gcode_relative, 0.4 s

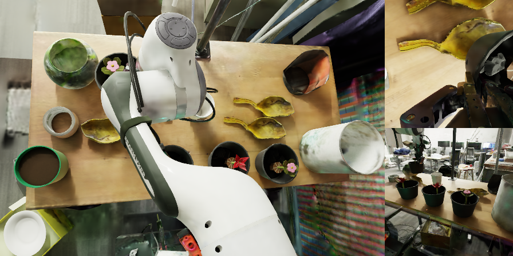R 680 213 163, 5 15 -99, 36 92 16, 4. Camera 444 211 842, 16 -21 -97, -2 -98 21

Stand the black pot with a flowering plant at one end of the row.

G91 G1 X34.2 Y-3.8 Z-19.6 A0.1 B-0.1 C-15.4 S0.0
